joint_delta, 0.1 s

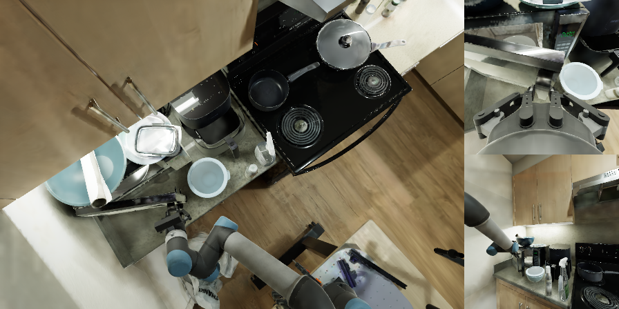R joints -163 -53 88 -158 -110 28, 735 283 228, 59 -18 -79, -29 -96 0, 30. Camera 592 99 1371, 14 -13 -98, -65 -76 0

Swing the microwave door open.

R522489513515478533470
